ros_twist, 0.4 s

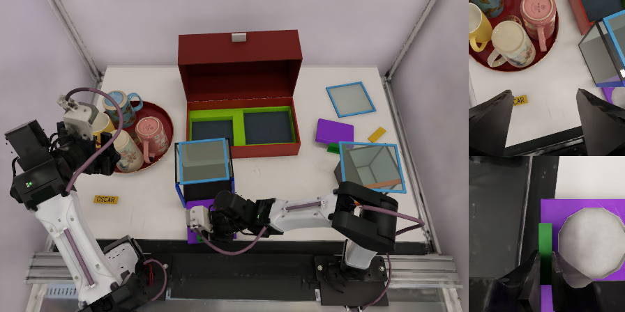R 81 100 45, -9 76 -65, 99 12 0, 12. L 214 339 306, 79 -21 -58, -26 -97 0, 70. Camera -174 9 981, 49 2 -87, 1 -100 -1

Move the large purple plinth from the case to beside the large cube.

right_twist: {linear: {x: 0.002, y: -0.005, z: -0.017}, angular: {x: 0.00, y: -0.04, z: 0.00}}
right_gripper: {position: 0.000}
left_twist: {linear: {x: 0.000, y: 0.000, z: 0.000}, angular: {x: 0.00, y: 0.00, z: 0.00}}
left_gripper: {position: 0.070}
